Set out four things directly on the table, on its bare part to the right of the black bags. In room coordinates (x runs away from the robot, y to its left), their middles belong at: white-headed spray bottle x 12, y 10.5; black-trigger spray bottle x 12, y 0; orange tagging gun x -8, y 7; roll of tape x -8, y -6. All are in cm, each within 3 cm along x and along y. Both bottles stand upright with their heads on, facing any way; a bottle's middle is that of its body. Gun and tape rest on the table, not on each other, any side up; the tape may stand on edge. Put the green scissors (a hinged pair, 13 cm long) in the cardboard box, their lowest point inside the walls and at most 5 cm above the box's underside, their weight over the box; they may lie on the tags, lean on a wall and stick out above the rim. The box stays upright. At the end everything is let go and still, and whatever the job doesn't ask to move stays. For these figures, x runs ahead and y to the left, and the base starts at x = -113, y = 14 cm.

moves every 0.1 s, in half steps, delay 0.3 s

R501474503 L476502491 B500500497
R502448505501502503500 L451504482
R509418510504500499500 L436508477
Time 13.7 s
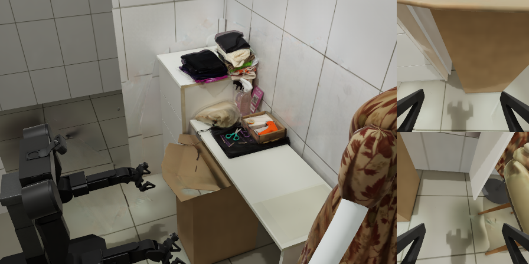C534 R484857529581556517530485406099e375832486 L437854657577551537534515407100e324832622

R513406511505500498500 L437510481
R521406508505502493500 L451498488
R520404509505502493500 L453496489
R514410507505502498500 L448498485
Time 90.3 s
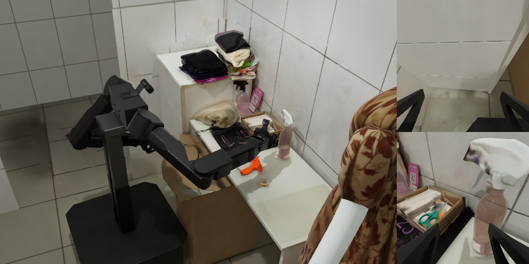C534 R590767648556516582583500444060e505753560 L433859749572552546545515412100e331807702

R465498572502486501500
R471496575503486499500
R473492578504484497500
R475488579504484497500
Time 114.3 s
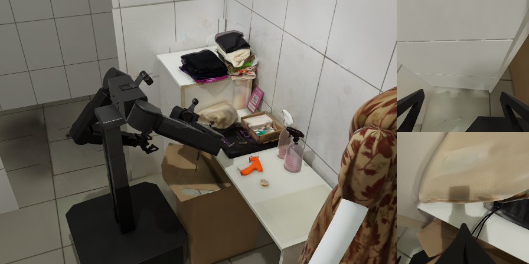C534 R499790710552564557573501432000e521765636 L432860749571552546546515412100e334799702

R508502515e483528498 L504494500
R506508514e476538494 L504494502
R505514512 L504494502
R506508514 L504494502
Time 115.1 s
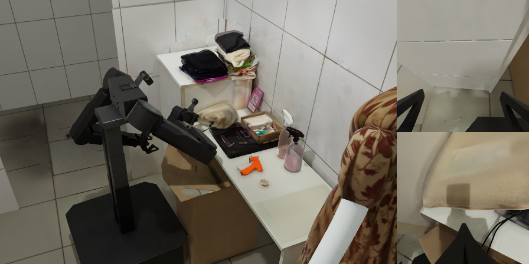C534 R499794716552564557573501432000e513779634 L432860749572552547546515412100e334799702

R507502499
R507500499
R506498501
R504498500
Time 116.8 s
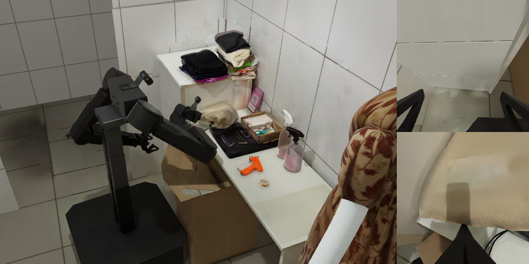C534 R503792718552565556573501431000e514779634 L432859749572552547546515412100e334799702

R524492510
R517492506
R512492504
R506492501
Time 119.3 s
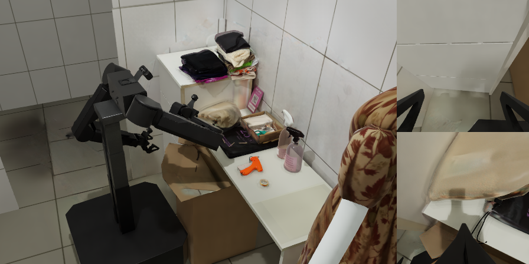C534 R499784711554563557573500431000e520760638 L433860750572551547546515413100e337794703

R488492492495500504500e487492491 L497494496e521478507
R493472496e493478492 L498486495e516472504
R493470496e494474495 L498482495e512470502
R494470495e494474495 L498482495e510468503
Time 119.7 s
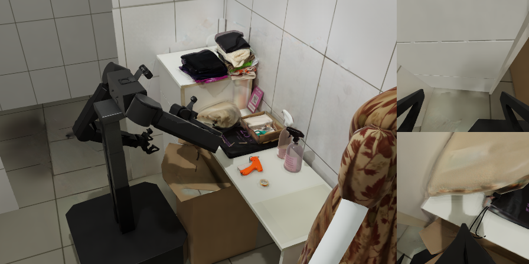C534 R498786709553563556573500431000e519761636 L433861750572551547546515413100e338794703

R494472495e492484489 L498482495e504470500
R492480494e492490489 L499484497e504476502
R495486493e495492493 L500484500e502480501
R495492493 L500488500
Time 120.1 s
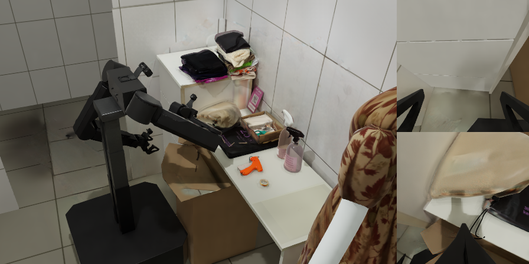C534 R498783709553563556573500432000e518759635 L432861749572552547546515413100e339792704

R497496494 L502492501
R496498495e497500494 L500496500
R497496496e494506490 L500496500
R495498497e492510489 L500496500
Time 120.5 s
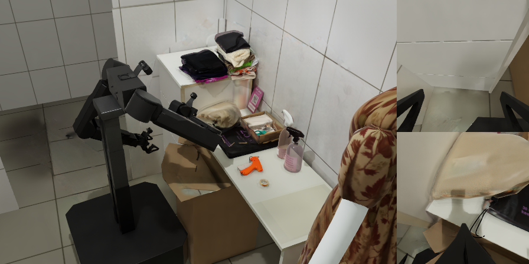C534 R497781709553564556572501431000e518758635 L432860749572552547546515412100e339790704

R497500494 L500496500
R494504495 L500496500
R496504495e493508492
Re493508492
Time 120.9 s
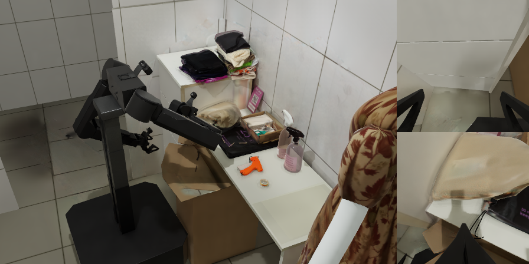C534 R498780709553563557573501431000e518757635 L432860749572552547546515412100e339790704

hold
hold
R499496502
R499496502
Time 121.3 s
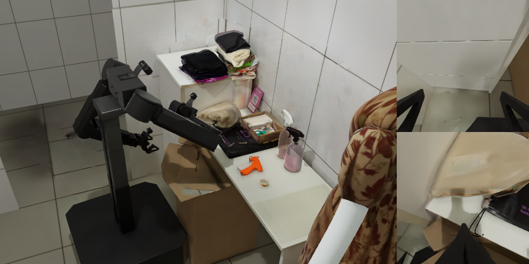C534 R497781708552564556573500432000e518758634 L432860749572552547546515412100e339790704

R499494502
R498494504e495502497
R502490505e495502497
R502492501
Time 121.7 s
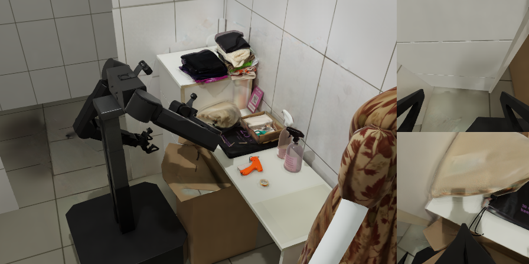C534 R497782708552565556572502431000e518758634 L432860749572552547546515412100e339790704

hold
Re495502497
R502494501e496502495
R502496501e496502495
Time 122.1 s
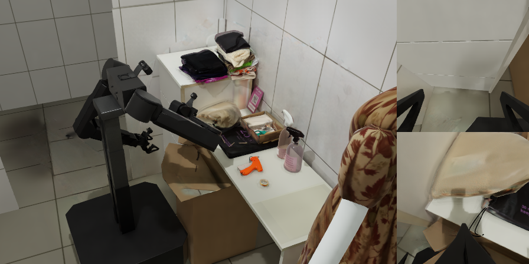C534 R497781708552564556573501431000e518758634 L432860749572552547546515412100e339790704

R502496501e495502497
hold
hold
hold
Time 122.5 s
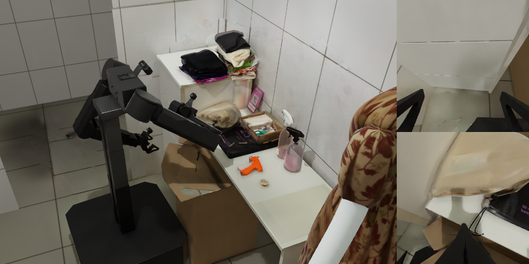C534 R497782708552565556573500432000e518758634 L432860749572552547546515412100e339790704

hold
hold
hold
hold
R495504488500500500532
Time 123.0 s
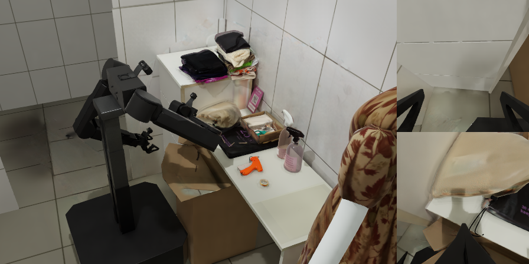C534 R497781708552564556573501432000e518758634 L433859749572552547546515412100e339790704

R493498487500500500532
R495494488497500501524
R491500482497500501506
R493494483e490502477
R494494486e490500481 Le515488506
R497482494 L500504500
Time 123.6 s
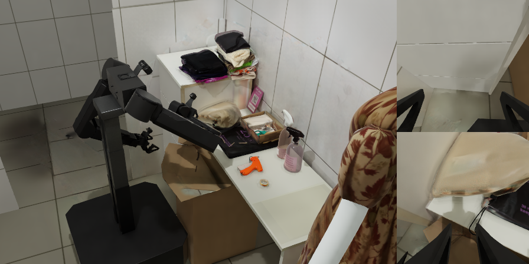C534 R497781708553563557573501431031e517759633 L433859749572551547546515412100e340789704

R498482486500500500538
R497484485500500500538e485504472
R497482485499502502524e466542453 Le508490502
R490490479498502504505
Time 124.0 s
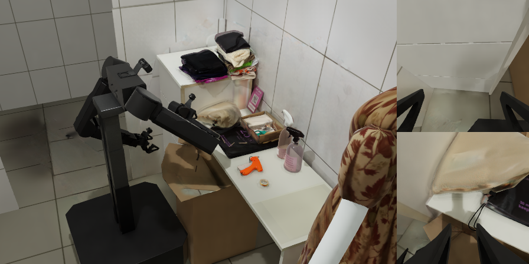C534 R495780706552564557573501432039e515761630 L433859749572551547546515412100e341787704

R495488479502504505500
R498480486e472516472 Le509490500
R503482495e493494492 Le508492502
R501484498 L500504500
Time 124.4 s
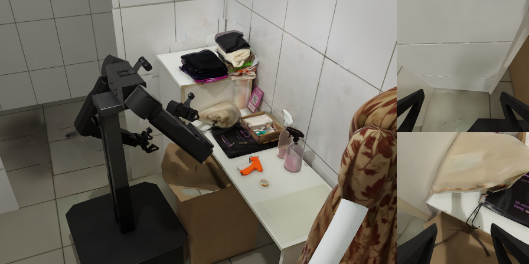C534 R494779704552564556574500432069e509768624 L432859749572551547546515412100e341786705

R498488499
R499492497 L500506500
R496500498e502494501 L500508500
R496500498e507490504 L500508500
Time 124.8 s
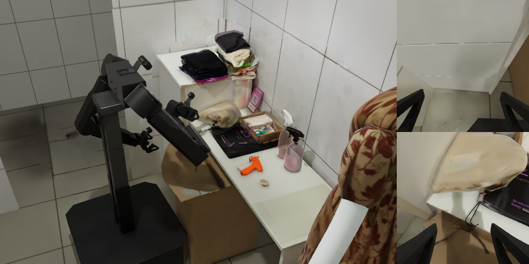C534 R495777703552564556573500432069e506771620 L432858749572551547546515412100e342785705

R495498502 L501506498
R502492501
R502492501
R502492501
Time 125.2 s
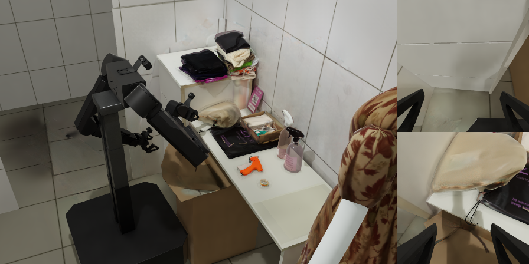C534 R494777702552565556573501431069e505771619 L432859749572551547546515412100e342785705

R502494501e507490504
Re507490504
Re507490504
Re507490504
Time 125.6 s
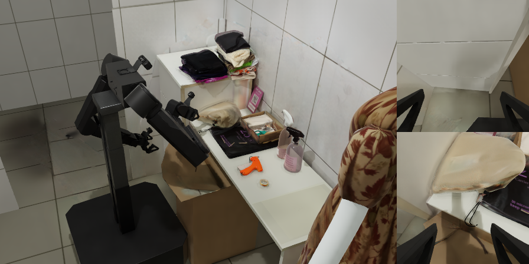C534 R494776702552564556573500432069e505771619 L432859749572552547546515412100e342785705

Re507490504
Re507490504
Re507490504
Re507488504
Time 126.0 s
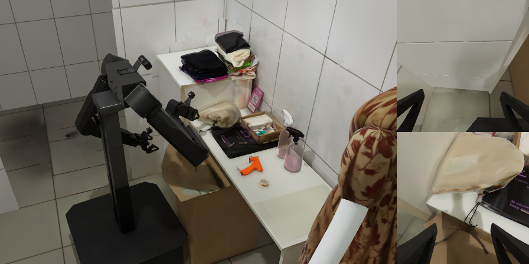C534 R495776702553564556573501431069e505771619 L432859749572552547546515412100e343785705

Re507488504
Re507490504
Re509488505
Re509488505
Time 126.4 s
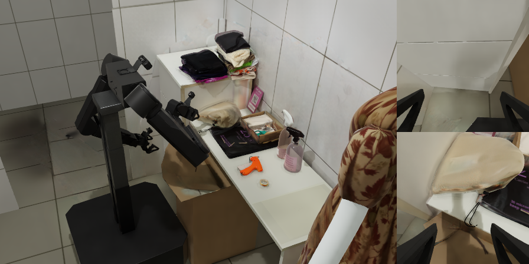C534 R495776702553564556573501431069e505771619 L432859749572552547546515412100e343785705

Re509488505
Re509488505
Re509488505
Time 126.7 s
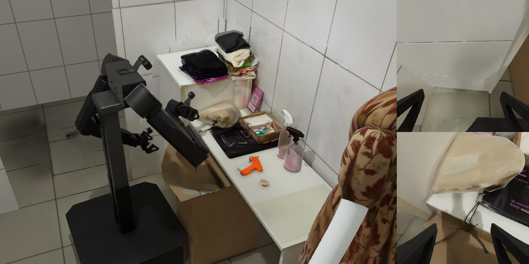C534 R495776702552564556573501431069e505771619 L432859749572552547546515412100e343785705

done
